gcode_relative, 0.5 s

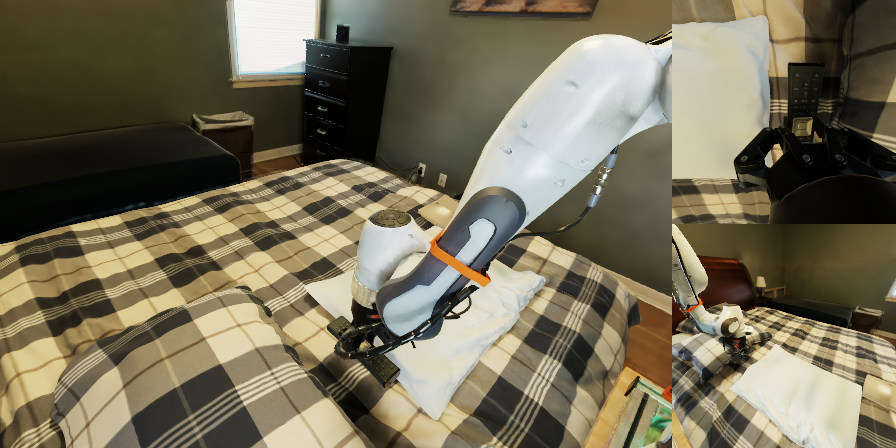R 496 181 148, 2 1 -100, -5 100 1, 49. Camera 192 553 758, 64 -56 -53, -63 -78 7

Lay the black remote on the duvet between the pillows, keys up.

G91 G1 X-0.5 Y-1.4 Z-61.4 A0.1 B0.2 C-0.4 S9.6
